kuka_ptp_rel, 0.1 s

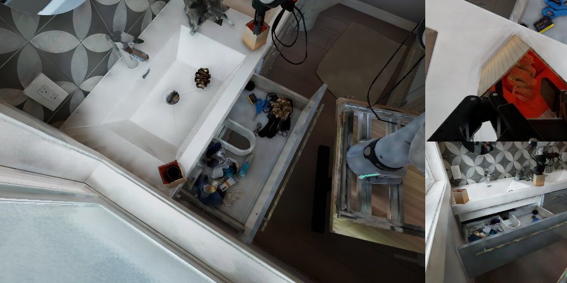R joints -27 26 -9 -97 5 122 -43, 545 -379 62, -1 1 -100, -8 100 1, 50. Camera 554 326 751, 7 -29 -95, -97 -23 -1

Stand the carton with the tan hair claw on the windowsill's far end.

PTP_REL {A1 -0.01, A2 -0.05, A3 0.01, A4 -0.03, A5 -0.01, A6 -0.01, A7 0.00}
GRIP(49.3)
